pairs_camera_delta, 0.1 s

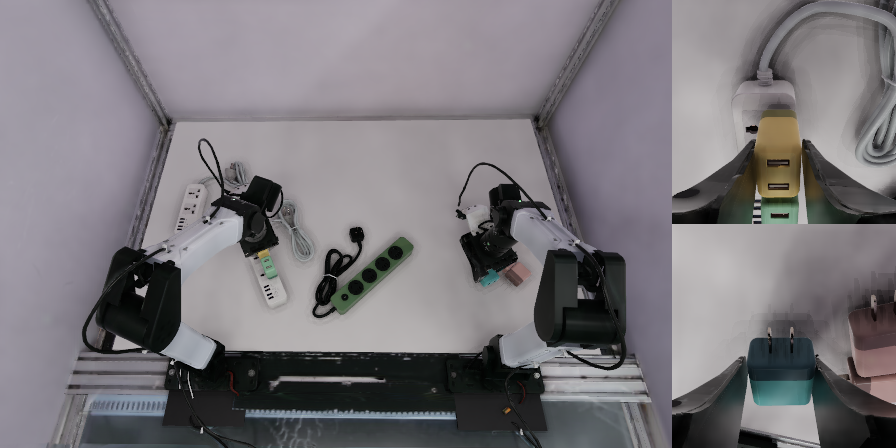R 356 112 972, -6 40 91, 91 -36 22, 41. L -182 56 985, -14 15 98, 91 -37 19, 26. Camera 945, -3 -49 -87

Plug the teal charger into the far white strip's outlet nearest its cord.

R: position x=-4 y=-25 z=-35 rotation rx=-3.4 ry=+4.0 rz=+9.6 grip=-41 | L: position x=-2 y=+16 z=+7 rotation rx=-2.6 ry=-0.1 rz=+0.7 grip=-26
